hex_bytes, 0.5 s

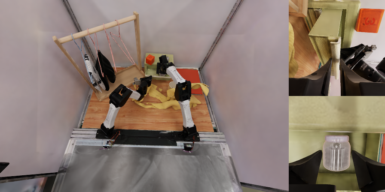R 172 844 771, 7 75 66, 100 -1 -9, 71. L 50 827 698, 16 10 98, 3 -100 9, 17. Camera 954, -1 86 51, 100 1 0

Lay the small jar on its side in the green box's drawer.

93B8585787F992C80B2DA800800800800800800FFF
